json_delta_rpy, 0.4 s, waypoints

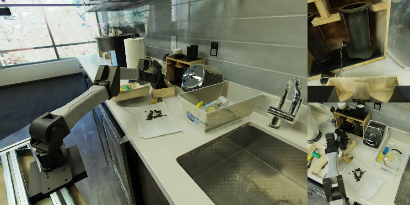R 646 299 39, 91 -22 -35, -29 -95 -16, 26. Camera 73 -462 418, 47 76 -45, 83 -56 -6

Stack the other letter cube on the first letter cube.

{"arm": {"position": {"x": 10.4, "y": 8.2, "z": 121.0}, "rotation": {"roll": 1.0, "pitch": -4.5, "yaw": 11.6}, "grip": 0.00}}
